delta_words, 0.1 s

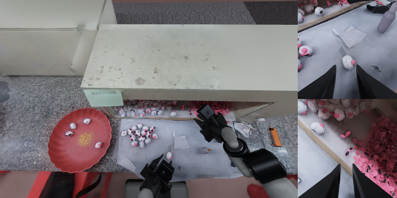R 203 508 147, -35 72 60, 74 -18 64, 20. L 57 526 -14, 52 53 67, 79 0 -61, 35. Camera 538, -1 90 43, 100 1 0

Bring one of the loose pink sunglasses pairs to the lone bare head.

R left 15 down 1 away 14 tipnear 3 cw 18 tipleft 6 close 2 L left 2 away 1 tipaway 0 close 1
